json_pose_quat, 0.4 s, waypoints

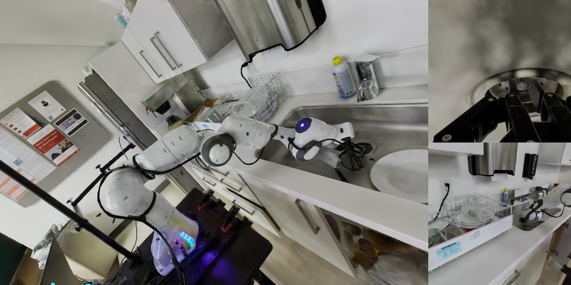R 766 -300 -159, 48 -19 -86, 37 93 0, 22. Camera 82 -744 615, 31 85 -43, 66 -51 -55
{"arm": {"position": [0.766, -0.300, -0.159], "rotation": [0.264, 0.181, 0.946, -0.051], "gripper": 0.022}}

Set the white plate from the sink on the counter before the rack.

{"arm": {"position": [0.759, -0.300, -0.139], "rotation": [0.265, 0.181, 0.946, -0.049], "gripper": 0.026}}
